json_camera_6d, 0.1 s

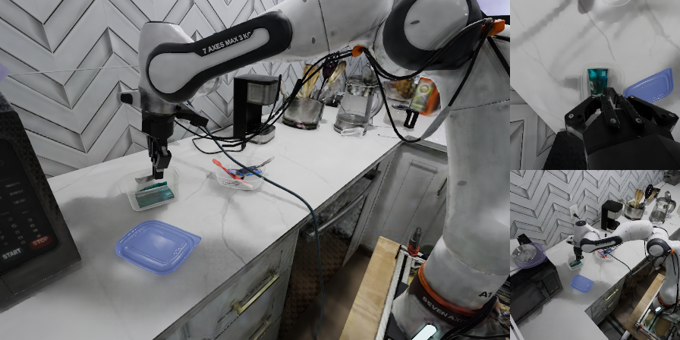R -255 8 647, -18 88 44, 54 46 -70, 17. Camera 446, 5 -85 -52
{"arm": {"position": [-0.255, 0.008, 0.647], "rotation": [0.819, -0.111, 0.563, 0.544, 0.462, -0.700], "gripper": 0.017}}

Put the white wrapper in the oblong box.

{"arm": {"position": [-0.259, 0.026, 0.670], "rotation": [0.834, -0.113, 0.540, 0.526, 0.463, -0.714], "gripper": 0.000}}
